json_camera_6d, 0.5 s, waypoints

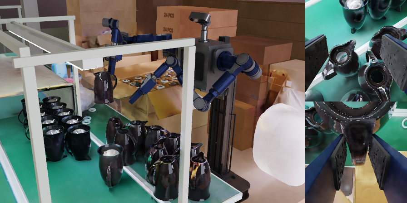R -264 -186 1989, -13 98 18, -59 -22 78, 25. L -115 -10 1741, -70 69 20, -1 -28 96, 59. Camera 946, 0 -94 -34
{"right": {"position": [-0.264, -0.186, 1.989], "rotation": [-0.800, 0.003, -0.599, -0.585, -0.221, 0.780], "gripper": 0.025}, "left": {"position": [-0.115, -0.010, 1.741], "rotation": [-0.716, -0.667, -0.206, -0.011, -0.284, 0.959], "gripper": 0.059}}

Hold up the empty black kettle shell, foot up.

{"right": {"position": [-0.194, -0.141, 1.909], "rotation": [-0.688, -0.079, -0.722, -0.717, -0.083, 0.692], "gripper": 0.000}, "left": {"position": [-0.110, -0.084, 1.842], "rotation": [-0.505, -0.838, 0.208, 0.549, -0.125, 0.827], "gripper": 0.060}}
